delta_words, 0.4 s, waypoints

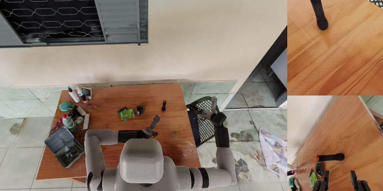R 335 1050 613, -48 58 66, 56 78 -28, 39. L 52 1196 491, 26 82 50, 81 9 -57, 53. Camera 1250, -2 82 57, 100 2 0

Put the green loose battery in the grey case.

R right 0 open 1 L right 122 up 30 near 62 tipaway 1 cw 9 tipright 8 open 1
